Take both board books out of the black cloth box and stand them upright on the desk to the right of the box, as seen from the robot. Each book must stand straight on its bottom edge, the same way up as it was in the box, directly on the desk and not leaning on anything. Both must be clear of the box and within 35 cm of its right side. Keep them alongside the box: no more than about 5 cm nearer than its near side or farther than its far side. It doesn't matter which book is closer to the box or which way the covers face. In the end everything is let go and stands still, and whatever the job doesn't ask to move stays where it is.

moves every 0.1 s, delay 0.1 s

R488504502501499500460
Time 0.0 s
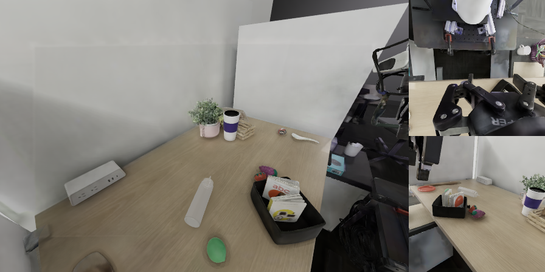C533 R616555312506596471437481425088e697454255

R477508503503498501460
R463513505505497501464
R453515505505496501473
R450516505505497501483
R447515506504497501492
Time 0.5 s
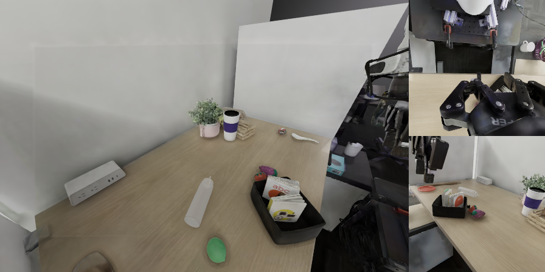C533 R608558313505597477440484421053e693452258

R446515507504498501500
R445515508504498501500
R456512506503499501500
R456513505503499501500
R454513506504498501500
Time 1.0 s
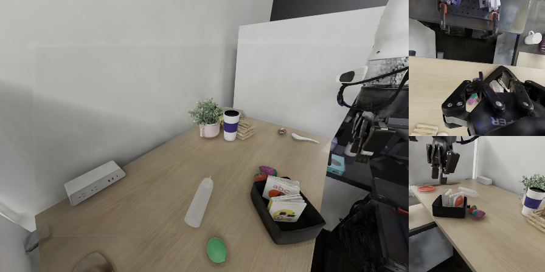C533 R592564315504599484445489418049e681449265

R449514506504498502500
R458512505503499501500
R457514506504498501500
R455516508505498501500
R451518509506498501500
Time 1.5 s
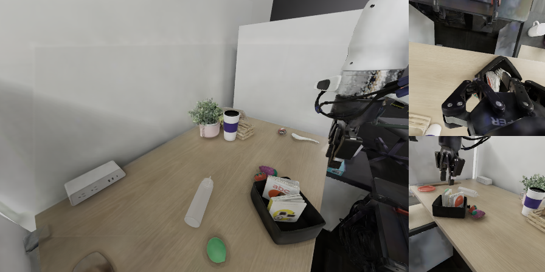C533 R578569316502599488448491415049e670449271

R460515508505498500500
R462516508505498500500
R465515509505498500500
R467514509505498501500
R470512507505498501500
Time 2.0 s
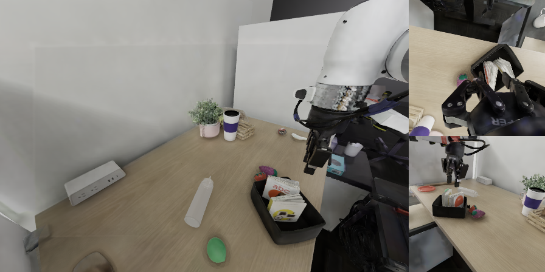C533 R566575318501600493451494413049e659450276

R475510506504499500500
R478508506504499500500
R481507506504499500500
R483506505504500500500
R485505505503500500500
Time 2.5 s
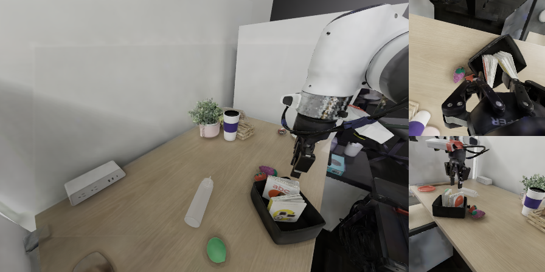C533 R559579319501600496453497412049e652452279

R485505504503500500500
R485505505503500501500
R487504504503500501500
R489503504
R492501503
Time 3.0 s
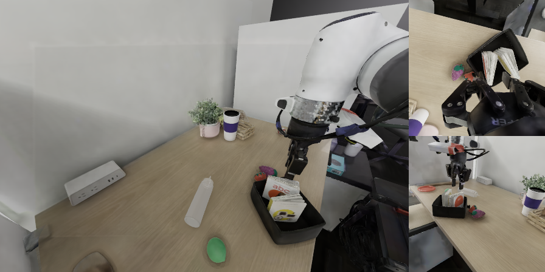C533 R556581319500600497453498412049e649453281

R493499503
R494499503
R494498503
R495499502
R496500501
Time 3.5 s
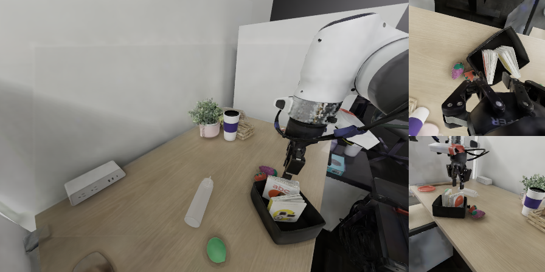C533 R555581320500600499453499412049e649453281

hold
hold
hold
hold
hold
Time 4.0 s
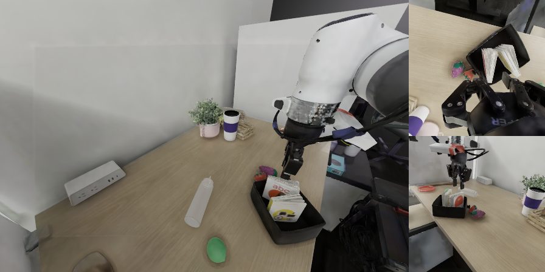C533 R554581320500600499453499412049e647453281

hold
R500508500500499500500
R500518499
R500527498500497500500
R500534498500497499500
R502533497
R502529498
R502522498
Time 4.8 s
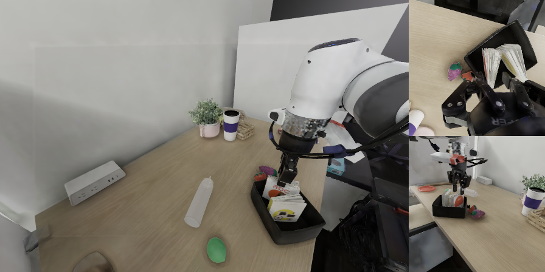C533 R553590320500600500454500411049e643455284

R503517499
R503512499
R503509499
R504507499
R504506499
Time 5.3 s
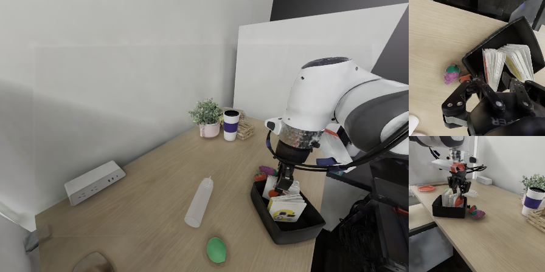C533 R553596320501600499455500411049e639458286

R504504499500500501460
R504503499500500501460
R504502499500500500460
R505501499500500500464
R505501499500500500473
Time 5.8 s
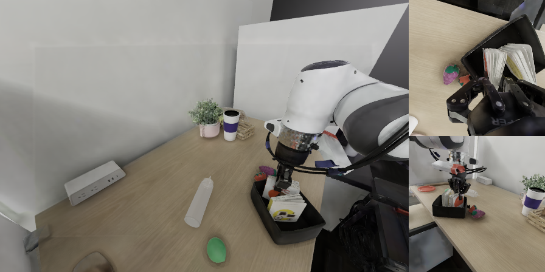C533 R552597320500600500455500411022e638458286

R505501499500500500482
R505500499500500500486
R505500499500500500486
R505500499500500500486
R505500499
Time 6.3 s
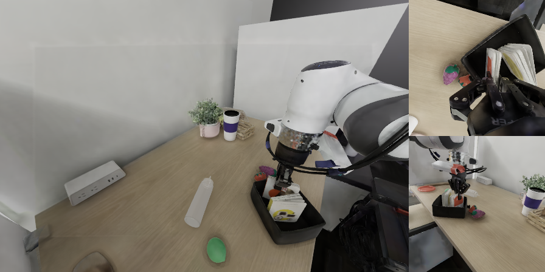C533 R552597320500600500455500411014e638458286

R505501499
R505501499
R504501499
R506500498
R507499497
R508493497
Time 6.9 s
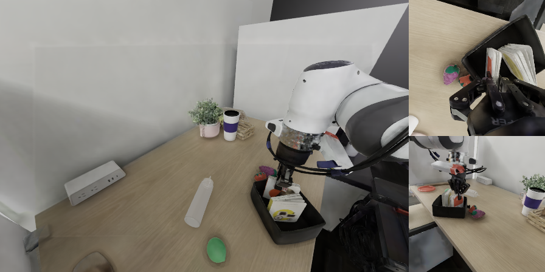C533 R553597320499600500455500411014e639458286

R507488497
R506477497
R504466497
R502452498
R501442498
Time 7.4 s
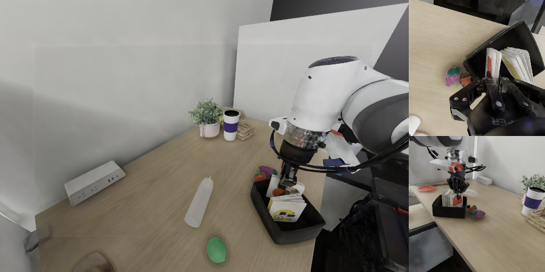C533 R555594319500600500455500411014e642456284

R500440497
R499443497
R497458497
R496473496
R495484496
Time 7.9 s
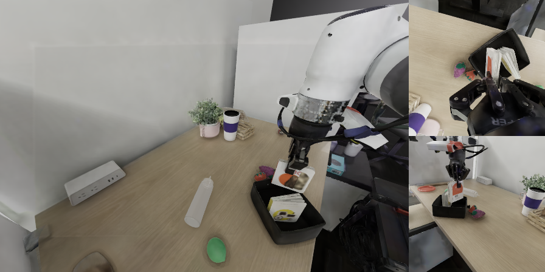C533 R556578320500600502455502411014e651452280

R495491496497499500490
R494492496497499500490
R494492496497499500490
R494492497
R495493498
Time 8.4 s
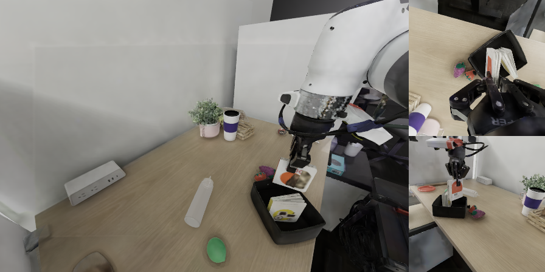C533 R556576319500600500455500411014e652452279

R496496499
R498498500
hold
hold
hold
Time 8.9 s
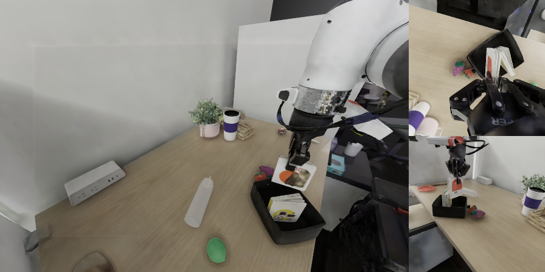C533 R555575319500600499456499410014e652452279

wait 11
R508501508500501500490
R514501515500502500490
R524501525500504500490
R532500532500504500490
R532498531500504501490
R534496532501504501490
R535494531501504502490
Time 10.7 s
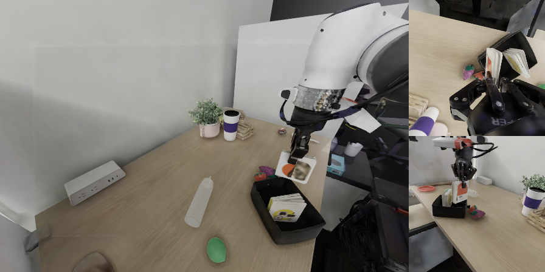C533 R563577328502600499451499413014e653452281

R537493531501504502490
R529493523501503502490
R529494523501503502490
R530495525501503502490
R534495529501503502490
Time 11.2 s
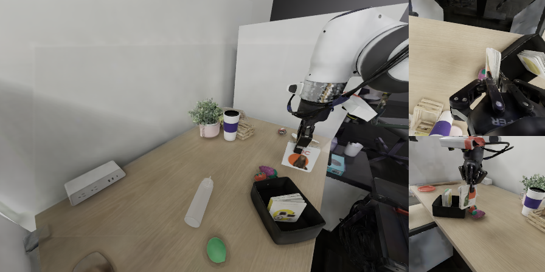C533 R573576340502600498447499415014e657451281

R528495523501502502490
R529495525502503502490
R529495526502503502490
R533495530502504502490
R527495524502503502490
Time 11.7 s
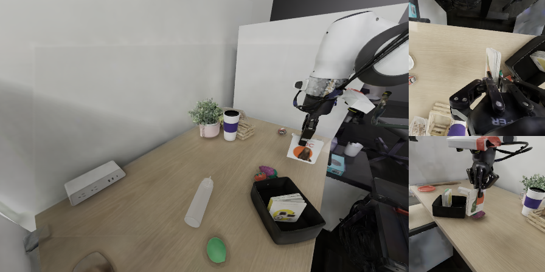C533 R583576350502600498443499418014e659451283

R527501524502503502490
R527507525502503502490
R530512528502503502490
R524526524502503501490
R516537518
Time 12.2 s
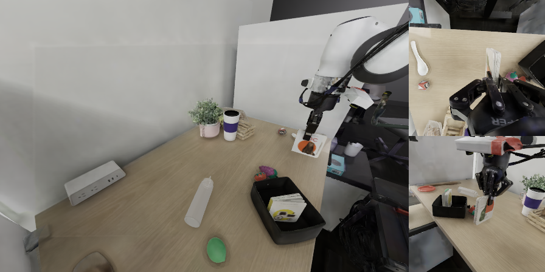C533 R594578360501600498439499421014e660451285

R508543511
R502537506
R500532505
R499525505
R499521505
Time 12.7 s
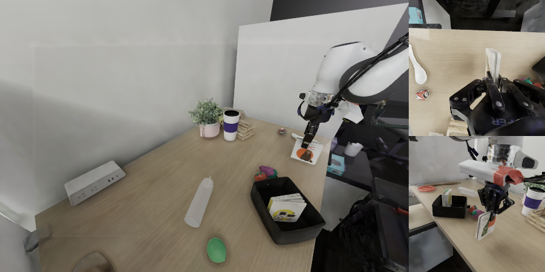C533 R597591363502600498437500422014e655453290

R499517504
R499514503
R500512503
R499510503
R499510502
